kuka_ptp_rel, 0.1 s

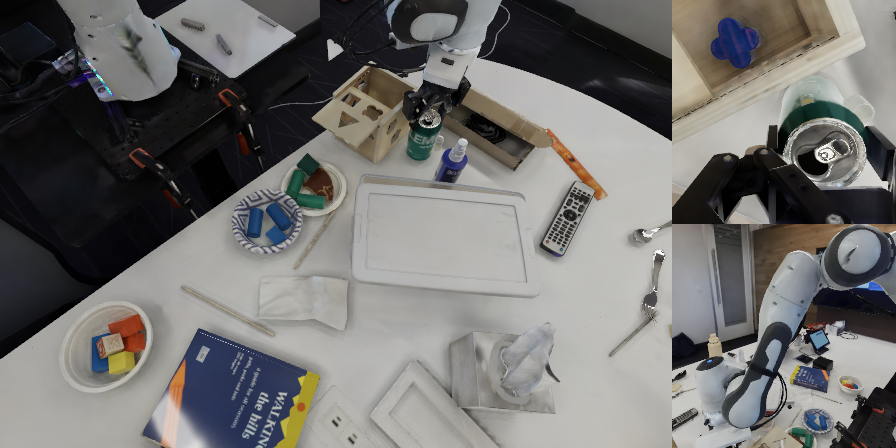R joints 28 47 10 -109 -18 153 76, 460 381 107, -3 -2 -100, 44 90 -3, 64. Camera 693 -178 728, -30 34 -89, 74 68 1

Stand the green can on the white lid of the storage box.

PTP_REL {A1 -0.41, A2 -0.47, A3 0.33, A4 -0.43, A5 0.19, A6 -0.03, A7 -0.29}
GRIP(64.6)
